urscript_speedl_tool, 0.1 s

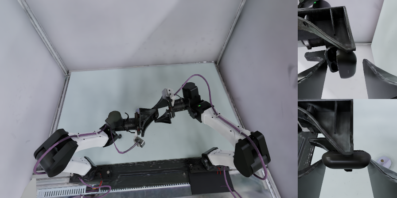R 21 728 402, -98 19 -11, -11 2 99, 68. L 11 729 395, 100 -1 9, 1 100 1, 58. Camera 956, -1 83 56, 100 2 0

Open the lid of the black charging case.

speedl(in_tool([-0.002, 0.000, -0.003, 0.00, 0.00, 0.00]), a=5) # right
rq_move(175) # right
speedl(in_tool([0.000, -0.013, 0.019, 0.00, 0.00, 0.00]), a=5) # left
rq_move(83) # left
